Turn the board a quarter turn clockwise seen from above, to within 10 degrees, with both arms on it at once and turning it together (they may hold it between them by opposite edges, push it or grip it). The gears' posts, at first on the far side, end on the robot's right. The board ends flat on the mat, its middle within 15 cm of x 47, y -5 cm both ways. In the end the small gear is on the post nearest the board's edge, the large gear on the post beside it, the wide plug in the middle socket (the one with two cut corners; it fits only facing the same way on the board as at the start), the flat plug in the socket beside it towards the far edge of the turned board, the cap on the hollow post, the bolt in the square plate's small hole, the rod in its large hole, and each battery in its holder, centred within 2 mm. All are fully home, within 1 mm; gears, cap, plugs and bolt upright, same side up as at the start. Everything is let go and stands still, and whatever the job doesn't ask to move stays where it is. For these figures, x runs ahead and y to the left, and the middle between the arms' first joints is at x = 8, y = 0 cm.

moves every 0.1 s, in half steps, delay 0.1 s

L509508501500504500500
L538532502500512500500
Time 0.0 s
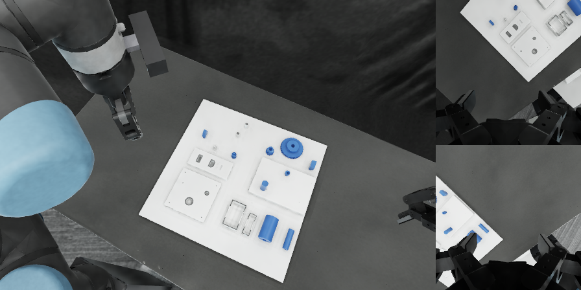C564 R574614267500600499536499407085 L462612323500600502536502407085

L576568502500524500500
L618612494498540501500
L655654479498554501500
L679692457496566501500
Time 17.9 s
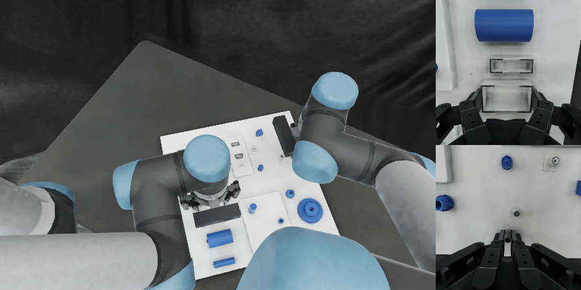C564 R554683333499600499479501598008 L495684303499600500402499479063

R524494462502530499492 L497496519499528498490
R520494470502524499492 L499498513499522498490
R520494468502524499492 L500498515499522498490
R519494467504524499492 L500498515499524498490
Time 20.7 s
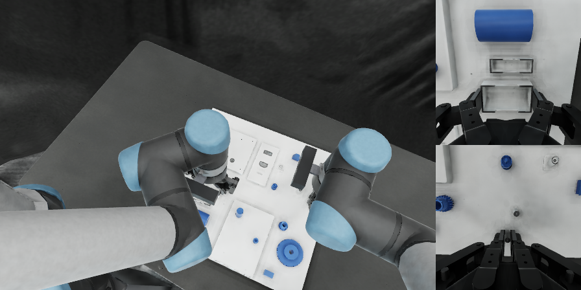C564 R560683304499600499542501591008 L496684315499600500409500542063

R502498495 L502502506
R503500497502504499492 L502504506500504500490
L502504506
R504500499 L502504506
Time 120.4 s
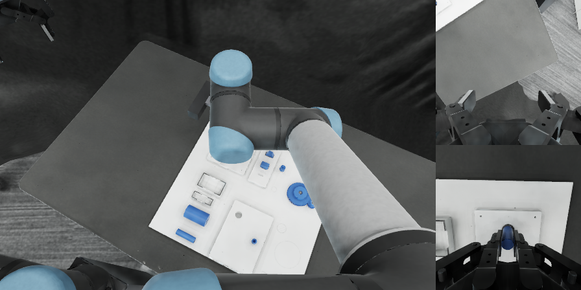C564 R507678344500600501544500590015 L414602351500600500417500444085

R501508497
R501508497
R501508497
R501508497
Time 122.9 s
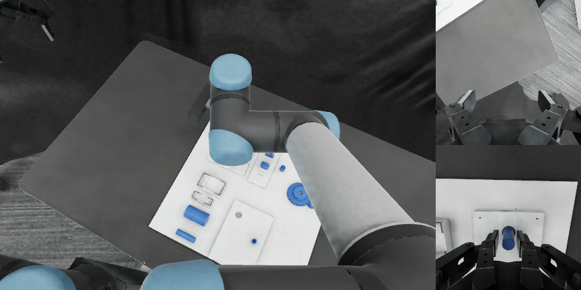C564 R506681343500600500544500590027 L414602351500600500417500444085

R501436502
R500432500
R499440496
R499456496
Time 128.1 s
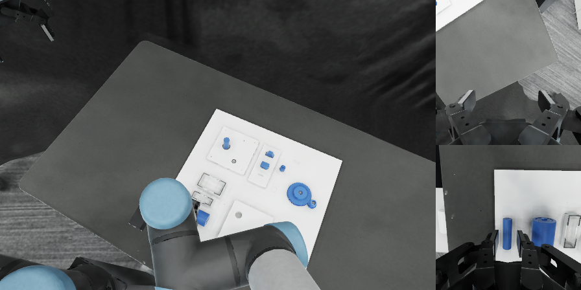C564 R481683284500600500545500589027 L414602351500600500417500444085

R501512497
R501508497
R499506498
hold
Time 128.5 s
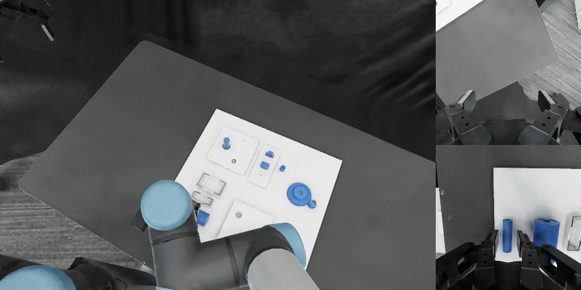C564 R481685284500600500545500589027 L414602351500600500417500444085

hold
hold
hold
hold
R500498500501500502473
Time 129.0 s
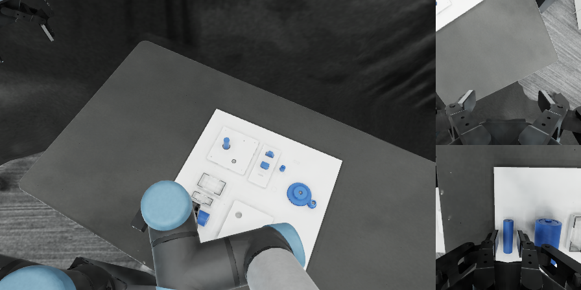C564 R481685283500600500545500589027 L414602351500600500417500444085

R500498500501500502473
R500498500501500502473
hold
R501498502502500499485
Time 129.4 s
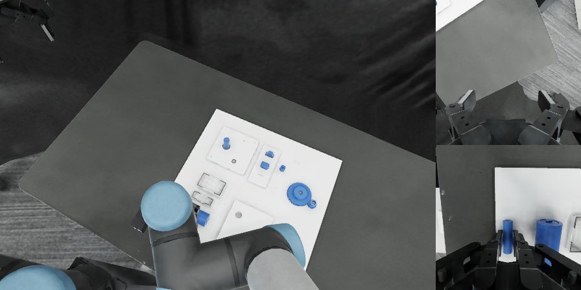C564 R481685283500600500545500589014 L414602351500600500417500444085

R503498501500500500487
R503498501500500500487
R503498501500500500487
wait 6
R498494501
R498488501
R498458501
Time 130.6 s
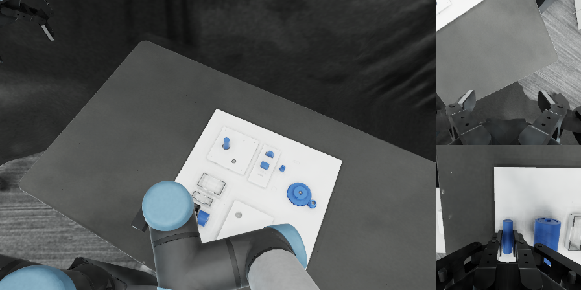C564 R481684283500600500545500589014 L414602351500600500417500444085

R498430501
R500432504
R500442506
R500462506
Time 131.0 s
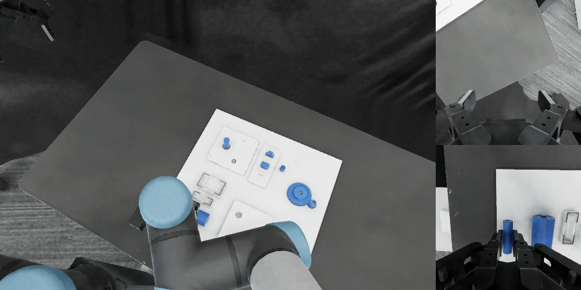C564 R481678283500600500545500589014 L414602351500600500417500444085

R500478506
R500488504
R500494504
R499496503
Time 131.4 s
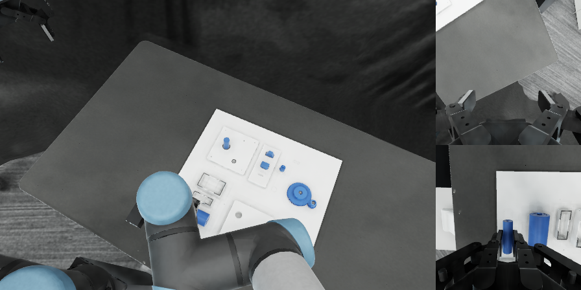C564 R481675284500600500545500589014 L414602351500600500417500444085

hold
hold
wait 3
R517500547
R554500634
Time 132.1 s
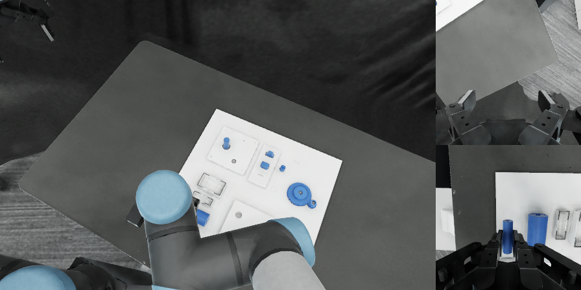C564 R481675284500600500545500589014 L414602351500600500417500444085

R575502677500498500490
R569502656
R554504612
R532504563
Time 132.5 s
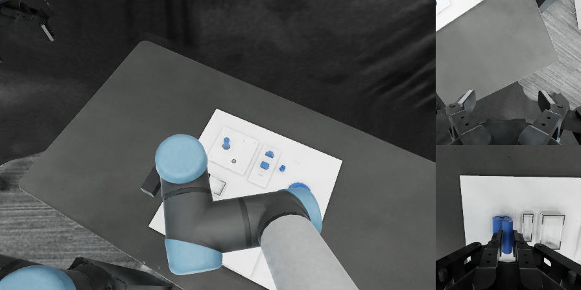C564 R489674303500600501544500590014 L414602351500600500417500444085

R516504530
R508504514
R504504505
R503504501
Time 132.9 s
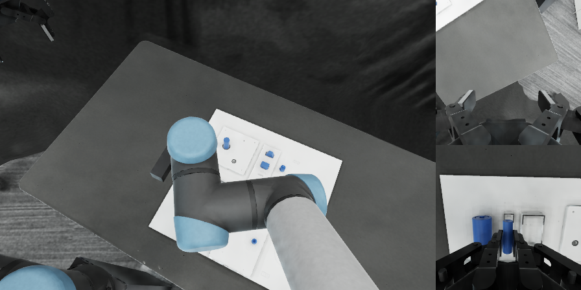C564 R491675307500600501544500590014 L414602351500600500417500444085

hold
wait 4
R499510498
R499530498
R499542498
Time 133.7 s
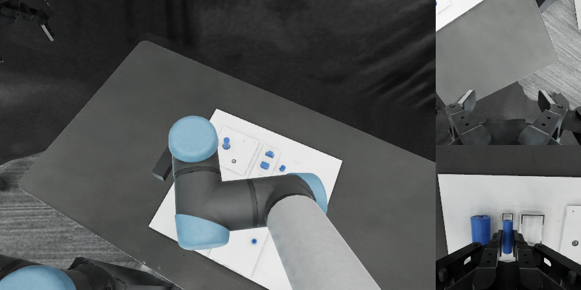C564 R491676307500600500544500590014 L414602351500600500417500444085

R499538498
R499528498
R499516498
R500508500
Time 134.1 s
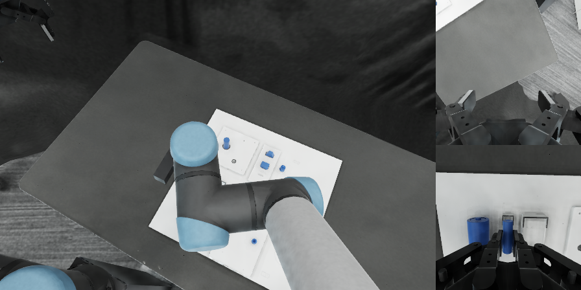C564 R491680307500600500544500590014 L414602351500600500417500444085

hold
hold
hold
hold
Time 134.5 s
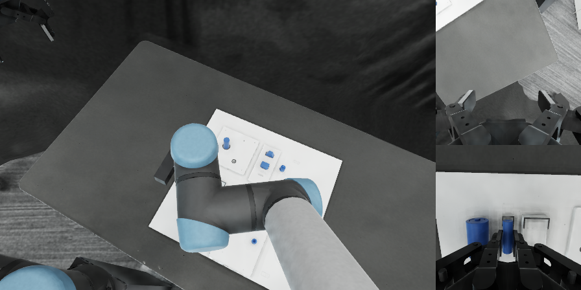C564 R491681307500600500544500590014 L414602351500600500417500444085

hold
R500500500
R500502500
hold
R500504500
R500504500
R500504500
R500506500
R500508500
R500508500
R500508500
R500508500
R500506500
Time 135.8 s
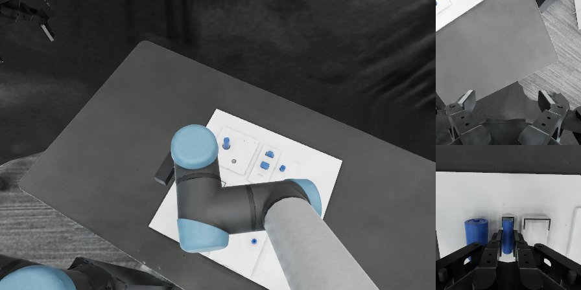C564 R491682307500600500544500590014 L414602351500600500417500444085

R500506500
R500504500
hold
hold
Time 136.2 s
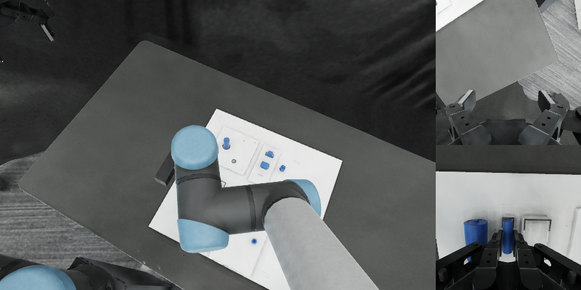C564 R491682307500600500544500590014 L414602351500600500417500444085

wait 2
R499500498500500500514
R499500498500500500509
R500500500500500500509
R500500500500500500509
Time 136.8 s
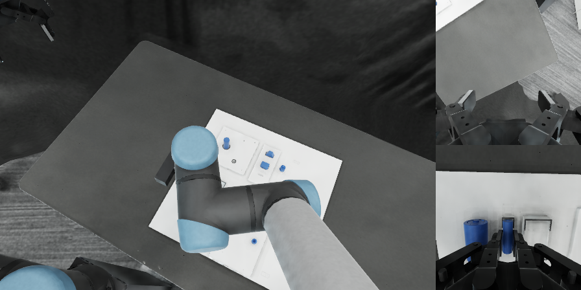C564 R491683307500600500544500590016 L414602351500600500417500444085

hold
hold
hold
hold
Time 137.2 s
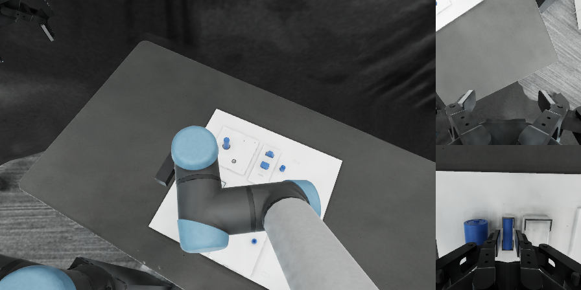C564 R491682306500600500544500590023 L414602351500600500417500444085

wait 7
R500494500
R500488500
R500470500
R498454501
R504452499
R507456495
R507468495
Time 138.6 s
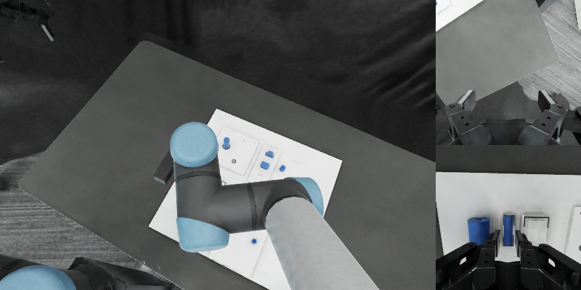C564 R491678306500600500544500590023 L414602351500600500417500444085

R507478497
R504486499
R504492500
R503494501
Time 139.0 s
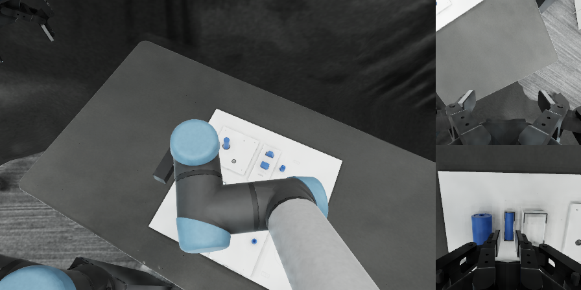C564 R492676306500600500544500590023 L414602351500600500417500444085

R503496501
R503496501
hold
hold
hold
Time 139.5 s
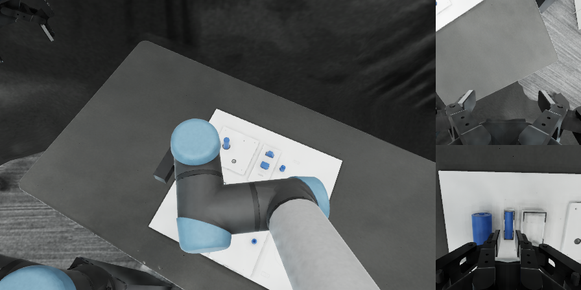C564 R492675306500600500544500590023 L414602351500600500417500444085

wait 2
R523498487
R576492454
R639490406
R682496358
R688504330
R654512341
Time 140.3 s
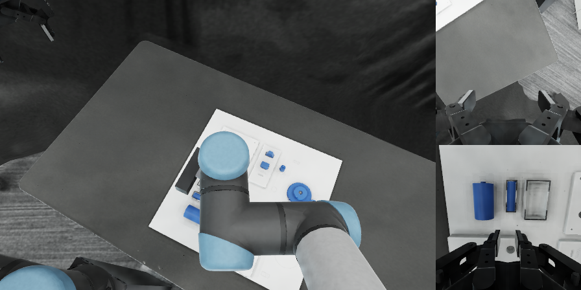C564 R509674294500600500544500590023 L414602351500600500417500444085

R603514381
R558512425
R529508458
R513506480
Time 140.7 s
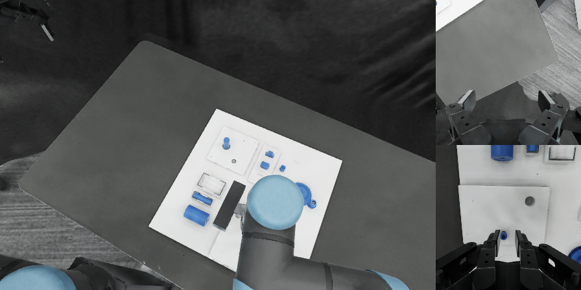C564 R521675281500600500544500590023 L414602351500600500417500444085

R504504490
R501504493
R499504496
hold
